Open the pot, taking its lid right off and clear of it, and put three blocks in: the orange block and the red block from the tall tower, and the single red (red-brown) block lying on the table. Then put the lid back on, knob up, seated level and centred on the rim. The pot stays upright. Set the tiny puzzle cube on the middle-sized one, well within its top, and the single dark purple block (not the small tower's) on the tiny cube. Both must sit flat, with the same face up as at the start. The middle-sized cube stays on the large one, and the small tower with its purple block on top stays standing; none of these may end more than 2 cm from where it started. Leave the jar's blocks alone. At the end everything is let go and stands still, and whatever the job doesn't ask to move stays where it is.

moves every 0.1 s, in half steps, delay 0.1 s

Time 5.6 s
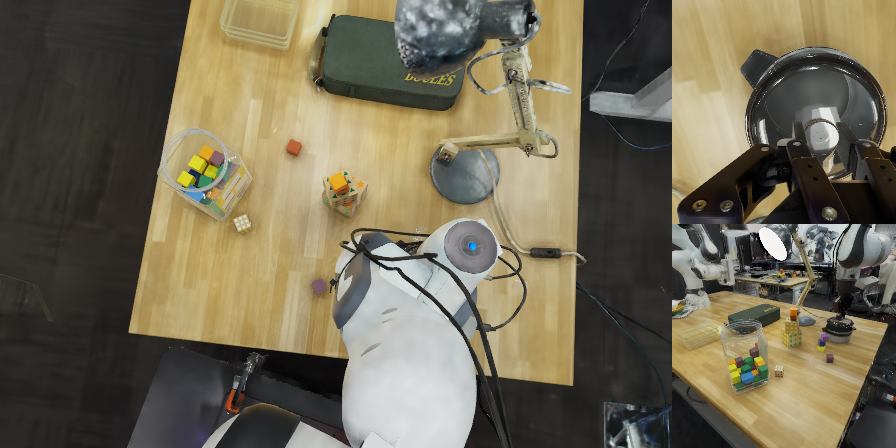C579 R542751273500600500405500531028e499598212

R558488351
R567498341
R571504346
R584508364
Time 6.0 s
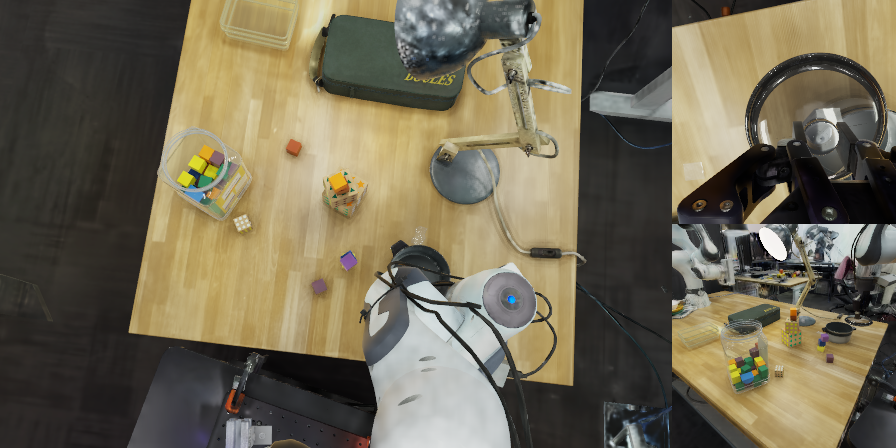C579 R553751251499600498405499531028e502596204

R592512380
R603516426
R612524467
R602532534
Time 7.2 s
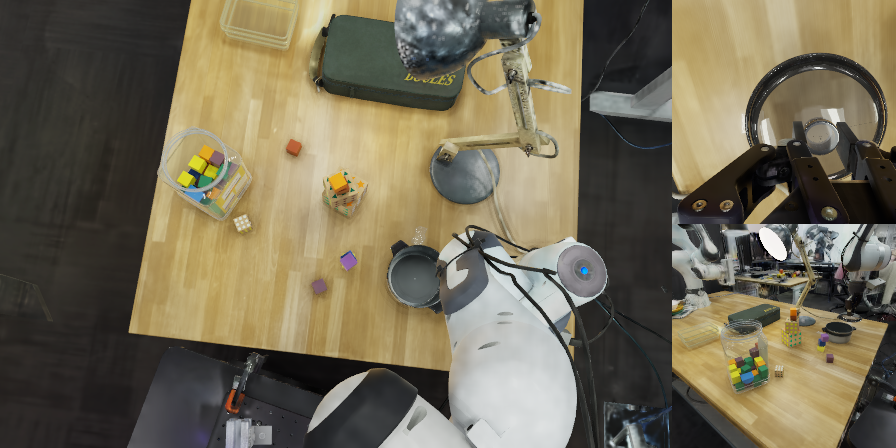C579 R577760275500600501404499528028e517612218

R506566554496504500490
R508558523496504500490
R507544510496504500490
R507530508
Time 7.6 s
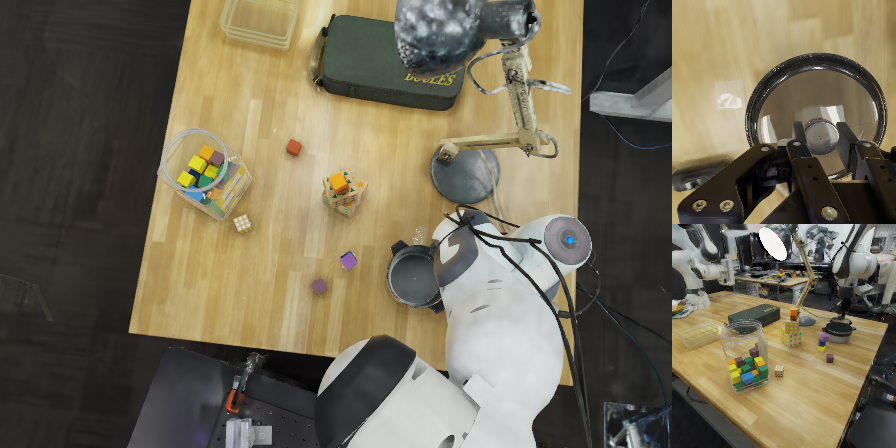C579 R577768280499600500404499528028e519619224

R507522508
R506518506
R506518506
R505514504
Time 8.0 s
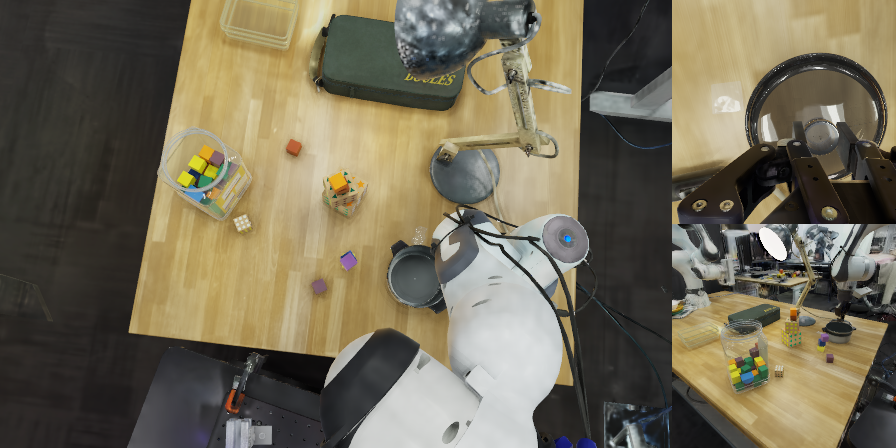C579 R577771281499600500404499528028e520621225

R503512505
R503508505
R503506505
R503506505
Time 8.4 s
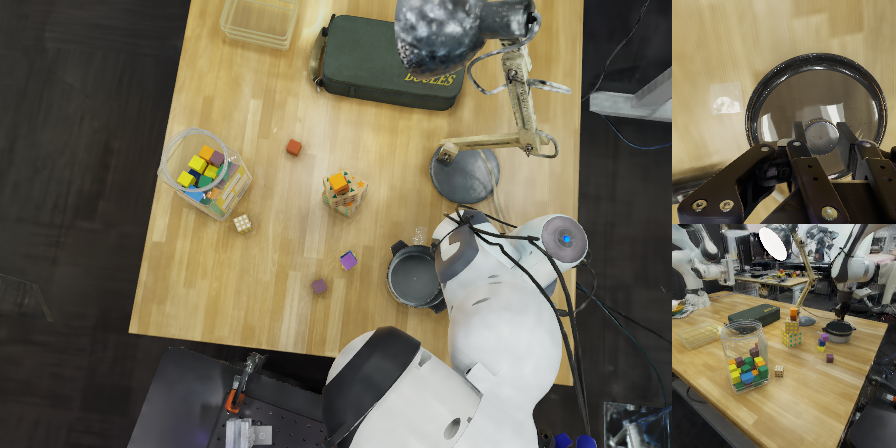C579 R577771281499600500404499528028e520622225

R502506504
R502506504
R501504502
hold
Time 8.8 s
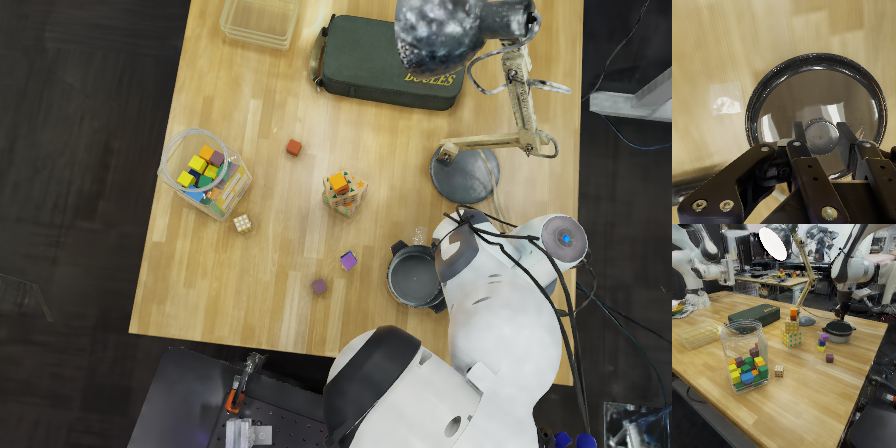C579 R578772281499600500405499530028e520622226

hold
hold
R503500496
R503498496
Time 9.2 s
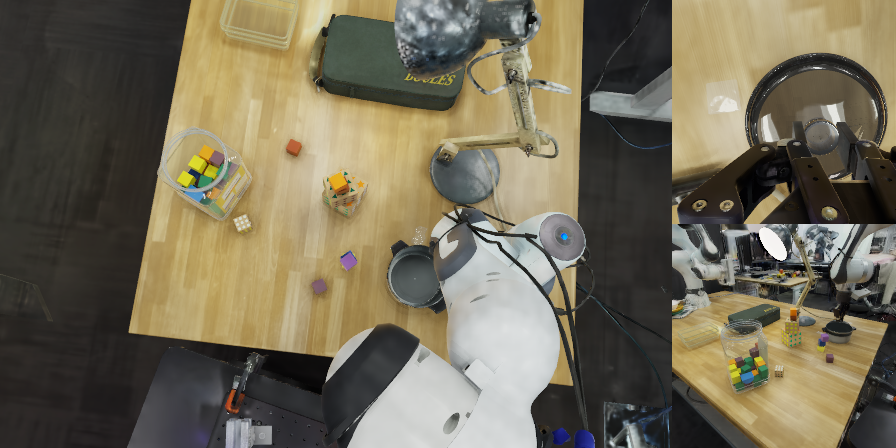C579 R577772282499600500405499530028e520623226

R503500496
hold
hold
hold
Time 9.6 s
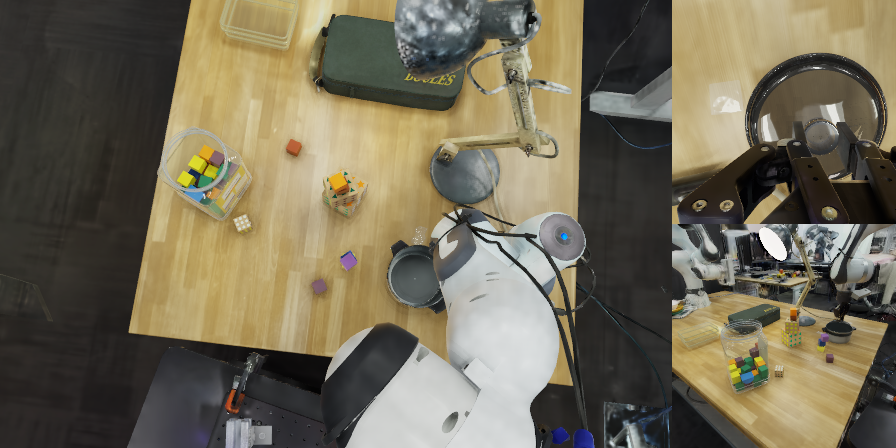C579 R578772282500600500405500530028e520623226

hold
hold
R500498500500500500521
R500498500500500500521
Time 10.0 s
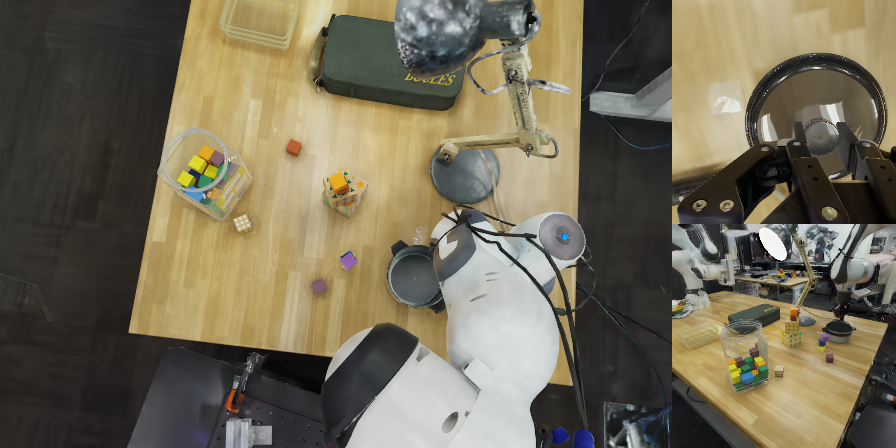C579 R578772281500600500405500530028e520623226

R500498500500500500521
R500498500500500500513
hold
hold
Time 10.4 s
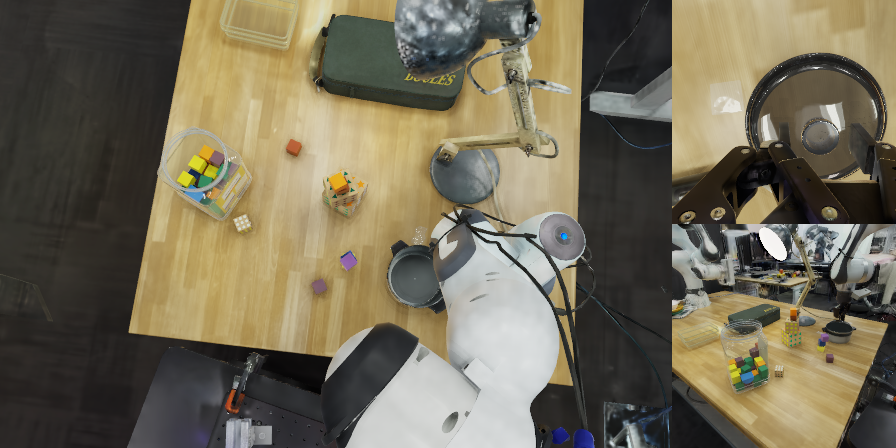C579 R578772281500600500405500530049e520623226

R492482493498500501500
R485466485497500504500
R480436488497502504500
R473410487497504504500
R445384495497512504500
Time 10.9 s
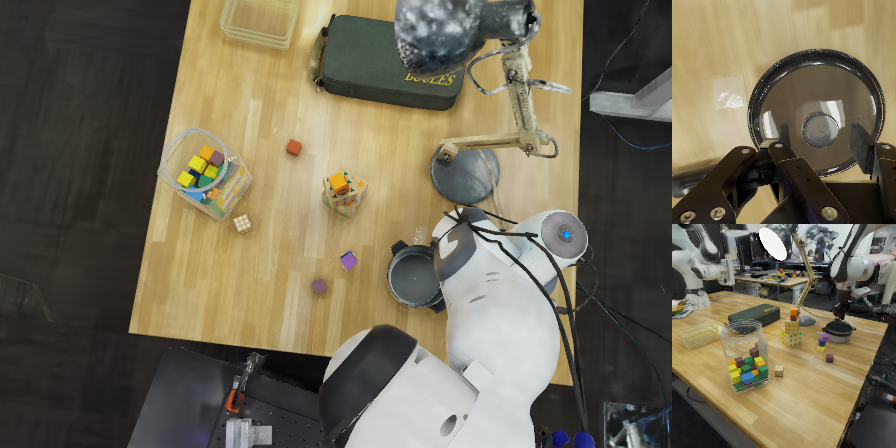C579 R578768283500600500405500531049e518619225

R420366502497518504500
R394358509499524503500
R380358513498530501500
R368368512498536501500
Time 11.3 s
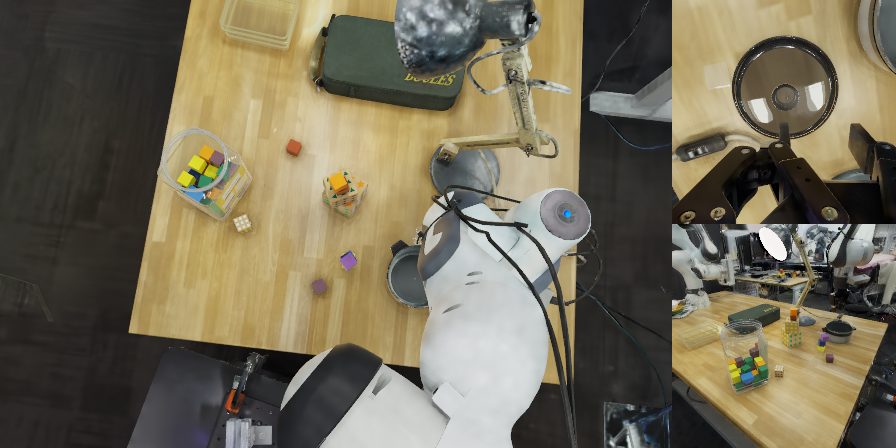C579 R569750289501600501409501541049e508609221

R361378511498540501500
R354402515500542500500
R348422518500544500500
R346450522502546499500
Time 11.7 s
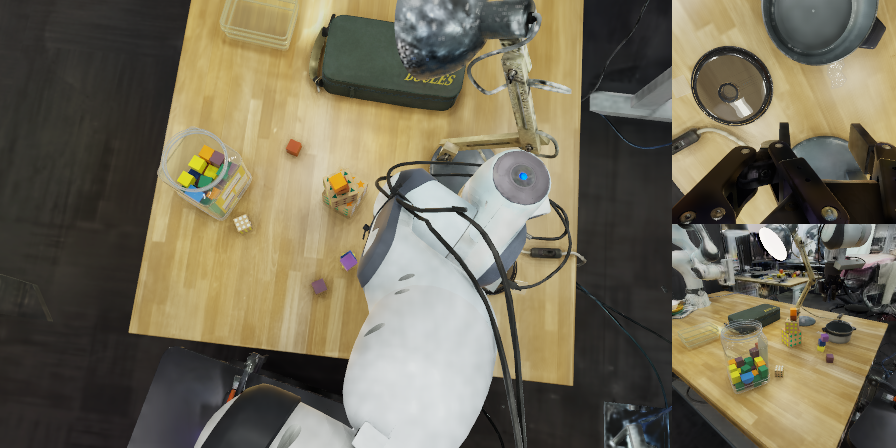C579 R549734297503600502420501560049e496600216

R346472526502548499500
R348480530502546499500
R353482536504544498500
R360470539504540498500
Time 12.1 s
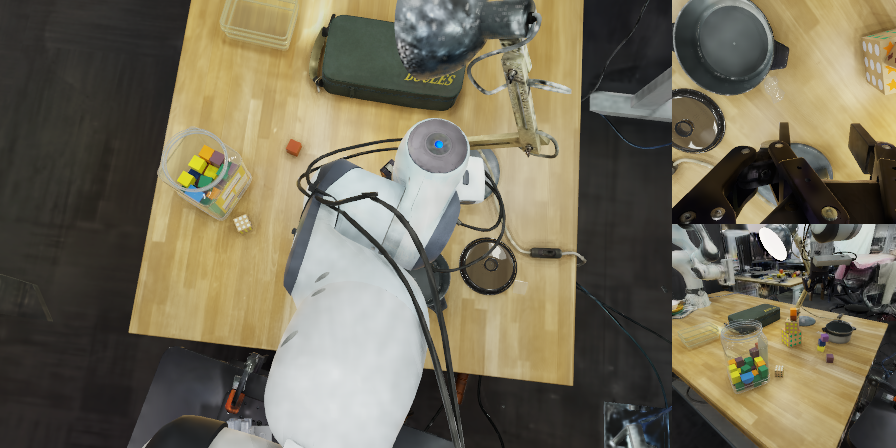C579 R526731305505600502436501577049e487596214

R363460542504538498500
R377454537504532498500
R387454536501526497500
R418474521497518499500
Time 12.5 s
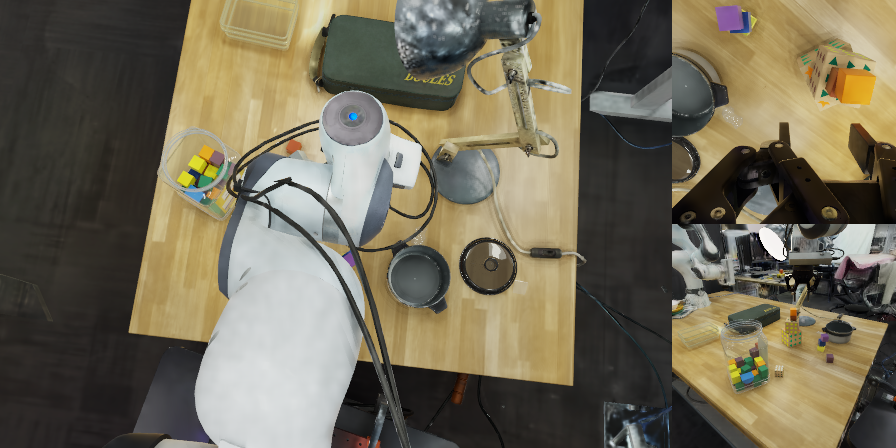C579 R505726313508600505450499587049e480596214

R445494512496512500500
R475510500496508502500
R493518495496504500500
R499516494
